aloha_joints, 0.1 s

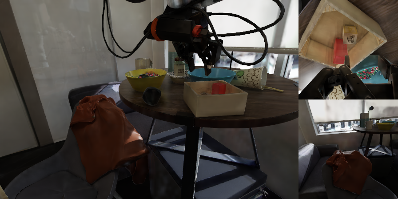R joints -28 10 -18 -103 26 131 -42, 534 -450 111, 44 -5 -90, 25 97 7, 51. Camera 67 -609 209, 75 56 -36, 58 -81 -5
[-0.490, 0.169, -0.308, -1.790, 0.453, 2.288, -0.739, 0.58]

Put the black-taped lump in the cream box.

[-0.454, 0.108, -0.300, -1.815, 0.302, 2.168, -0.798, 0.67]
